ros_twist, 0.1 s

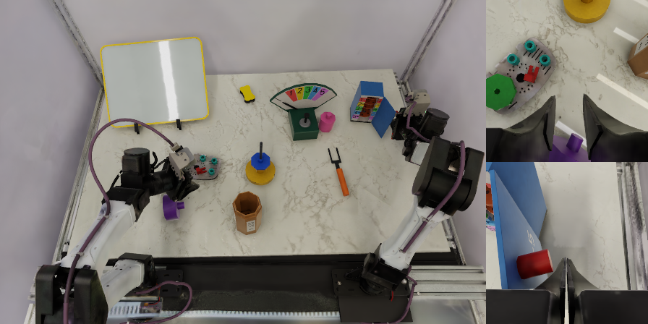R 490 -454 66, 92 5 -39, 6 -100 0, 0. L 256 179 119, 49 -71 -50, -83 -56 -1, 29. Camera -165 11 963, 50 3 -87, 0 -100 -3

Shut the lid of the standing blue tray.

right_twist: {linear: {x: -0.035, y: 0.079, z: -0.013}, angular: {x: 0.04, y: 0.04, z: -0.15}}
right_gripper: {position: 0.000}
left_twist: {linear: {x: 0.000, y: 0.000, z: 0.000}, angular: {x: 0.00, y: 0.00, z: 0.00}}
left_gripper: {position: 0.030}
